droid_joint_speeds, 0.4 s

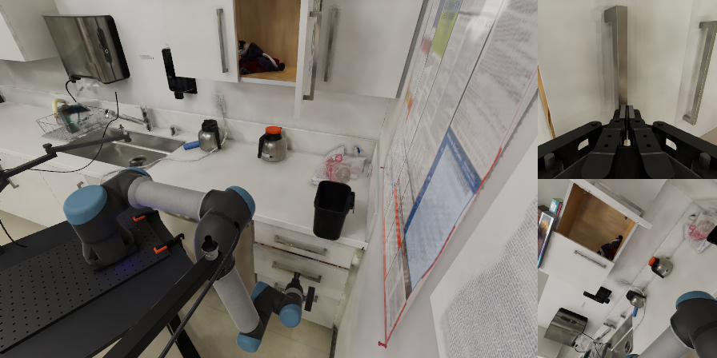R joints -244 -3 77 -147 -31 -15, 573 -380 -271, 70 51 -50, -45 -23 -87, 1. Camera 15 -805 770, 55 60 -57, 74 -67 0

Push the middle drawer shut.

[0.02, 0.01, -0.01, -0.03, 0.01, 0.04, 1.00]
